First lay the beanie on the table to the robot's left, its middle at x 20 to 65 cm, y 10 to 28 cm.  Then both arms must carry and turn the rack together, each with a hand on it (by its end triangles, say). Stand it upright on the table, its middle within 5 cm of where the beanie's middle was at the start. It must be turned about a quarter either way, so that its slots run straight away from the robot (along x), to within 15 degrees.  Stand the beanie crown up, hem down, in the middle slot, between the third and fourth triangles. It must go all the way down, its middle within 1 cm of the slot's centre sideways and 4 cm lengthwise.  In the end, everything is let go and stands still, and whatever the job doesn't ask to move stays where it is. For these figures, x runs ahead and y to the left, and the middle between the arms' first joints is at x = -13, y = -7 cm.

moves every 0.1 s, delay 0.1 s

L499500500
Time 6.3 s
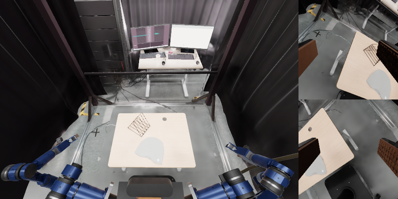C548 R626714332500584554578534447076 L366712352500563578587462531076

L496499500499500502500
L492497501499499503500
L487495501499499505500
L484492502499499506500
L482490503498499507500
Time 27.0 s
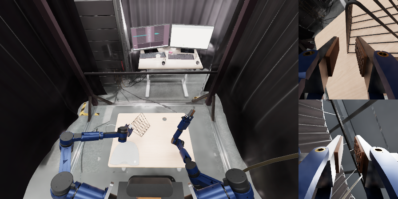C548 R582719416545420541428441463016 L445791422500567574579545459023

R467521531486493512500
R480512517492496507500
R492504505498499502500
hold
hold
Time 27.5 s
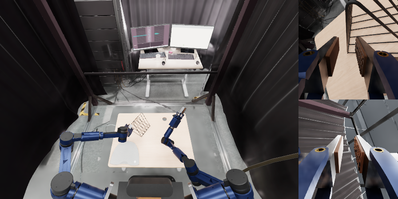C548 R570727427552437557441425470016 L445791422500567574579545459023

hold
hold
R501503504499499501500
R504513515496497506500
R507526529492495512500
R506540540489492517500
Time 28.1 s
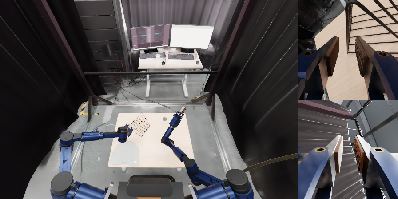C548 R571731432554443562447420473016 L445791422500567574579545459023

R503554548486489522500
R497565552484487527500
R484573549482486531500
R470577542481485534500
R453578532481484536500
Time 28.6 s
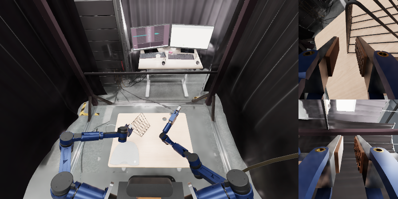C548 R567766458552495585498400495016 L445791422500567574579545459023

R439573518481484538500
R425563504481483539500
R417548488481483539500
R415533475481486537500
R411520466482488535500
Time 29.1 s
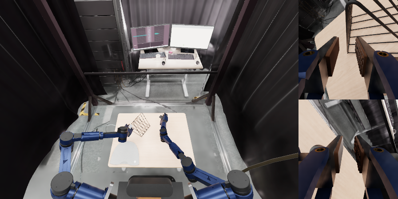C548 R529802462506552585558429539016 L445791422500567574579545459023

R415507461483489534500
R420497457483490533500
R442490461484488525500
R464488469485485519500
R482490479486483514500
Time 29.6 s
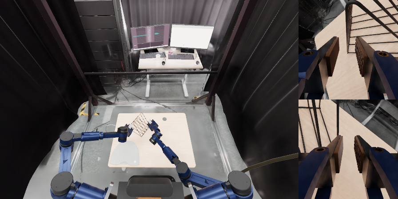C548 R491804443473561574580471553016 L445791422500567574579545459023

R496493489488482509500
R501494492488482508500
R502494492488483508500
R501494492488483508500
R502494492488483508500
R501494492488482508500
R501494492488482508500
R502494492488482508500
R501494492488482508500
R501494492488482508500
R502494492488482508500
R501494492488482508500
R501494492488482508500
R501494492488482508500
R505502502499501501500
R510504505498503501500
R508503504
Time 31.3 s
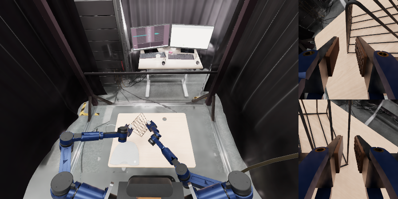C548 R489804442472561574582475552016 L445791422500567574579545459023

R508501506500502500500
R511501507
R509501506
R506502507499501500500
R508503510
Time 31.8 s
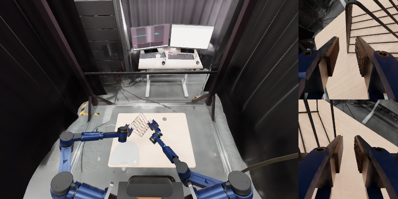C548 R494805445473562574583476550016 L445791422500567574579545459023

R505502507
R504504508499499499500
R504506511
R503503508499499500500
R505504509499498499500
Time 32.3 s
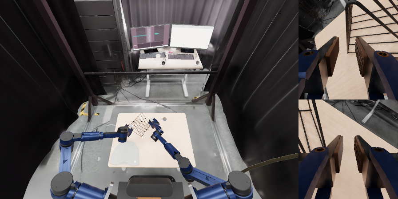C548 R496806450474563573583476550016 L445791422500567574579545459023

R503506511498497499500
R506504509
R502502509499497499500
R499505510498493499500
R503504507497492499500
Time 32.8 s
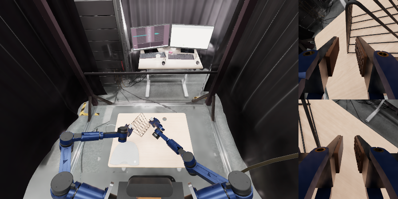C548 R495810453469566569579477557016 L445791422500567574579545459023

R507503503497492498500
R507500497498495499500
R506499491498499500500
R507495493
R499493491500499501500
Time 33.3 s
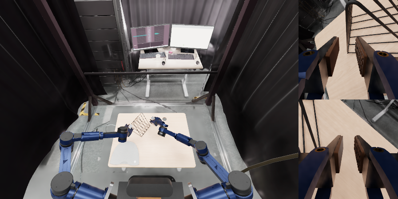C548 R498809452465569563573479564016 L445791422500567574579545459023

R501495496
R499495495500500501500
R497492493500500502500
R498494495
R498495496500500501500
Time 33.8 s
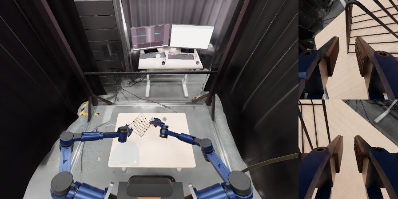C548 R495806448462568562573481565016 L445791422500567574579545459023

R495492493500499502500
R495494495
R495495495501500502500
R492493493501499503500
R495495495
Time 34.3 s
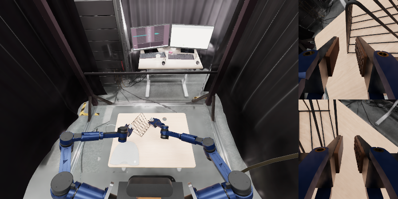C548 R493803445459567562573483566016 L445791422500567574579545459023

R495495495500500502500
R492493494500500503500
R494495496
R498498499
hold
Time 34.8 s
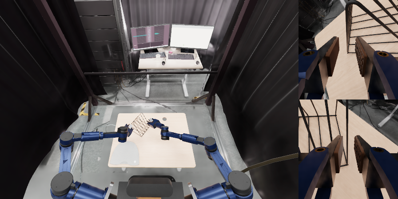C548 R490801442456565562573486567016 L445791422500567574579545459023

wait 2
R498504502 L500504505
R495507505 L500508509
R495508506501501500500 L500509509
R494507503 L500508507
R495507503 L499507506
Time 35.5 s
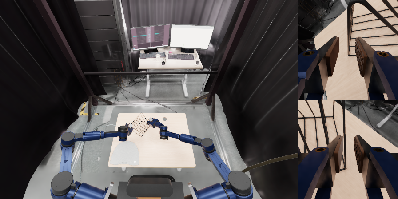C548 R489802445457564563574485565016 L445794425500567575579545460023

R496506504 L499506506
R496505503 L500505506
R496504503 L500505506
R497504503 L500505505
R497504503 L500505504
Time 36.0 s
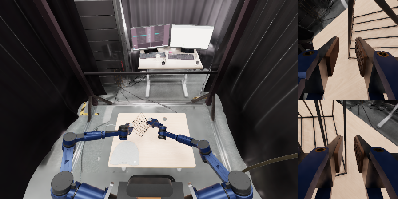C548 R487805447457564563574485565016 L444797429500567575579545460023

R497503502 L500503503
R498503502 L500502503
R498503503 L500503503
R498502502 L500503503
R498502501 L500503503
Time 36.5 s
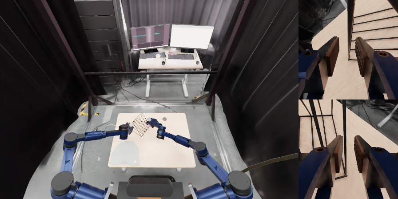C548 R486807448457565563574485565016 L444798430500567575579545460023

R498502502 L500503502
R498502501 L500502501
R498501500500500501484 L500501501500500500477
R499500500500500501484 L499500500500500500477
R500500500500500500494 L500500500500500500488
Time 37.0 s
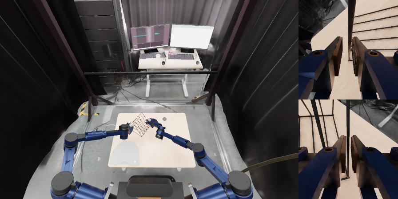C548 R485808449457564563574486565005 L445799431500567575579545460008

hold
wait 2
R500494500 L500494500
R500488500 L500488500
R502492502 L500492500
R502497502 L500498501
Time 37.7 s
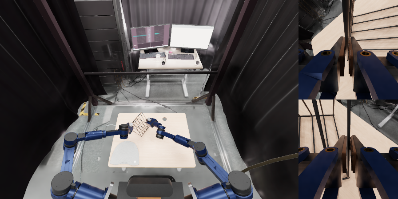C548 R485806448457565563574486565004 L445797431500567574579545459004

hold
hold
hold
R502496496500501500496 L501496498500502500497
R504493491500503500496 L503492495
R508492492500503500496 L503491495500503500497
